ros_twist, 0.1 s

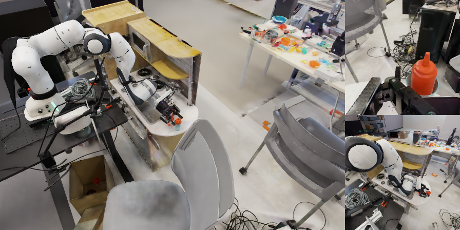R 623 -399 80, 31 -90 -31, -95 -32 0, 69. Camera 96 -1190 1118, 36 59 -72, 85 -53 0

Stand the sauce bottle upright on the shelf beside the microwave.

twist: {linear: {x: -0.003, y: -0.030, z: 0.002}, angular: {x: 0.00, y: 0.00, z: 0.00}}
gripper: {position: 0.070}
